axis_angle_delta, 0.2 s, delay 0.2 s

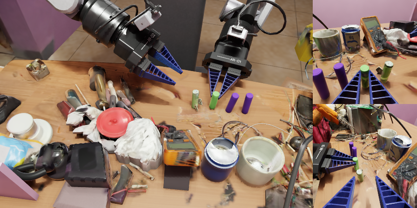R 264 0 104, 31 87 -39, 94 -34 0, 39. L 261 103 48, 94 -29 -16, -29 -96 1, 16. Camera 674 4 501, -63 -8 -78, -11 99 -1

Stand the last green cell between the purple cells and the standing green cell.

right position: 0.0 0.0 0.0; rotation: 0.90 -0.14 0.42 0.1; gripper: 4.0
left position: 0.1 -0.2 -0.6; rotation: 0.35 -0.19 -0.92 0.7; gripper: 0.0
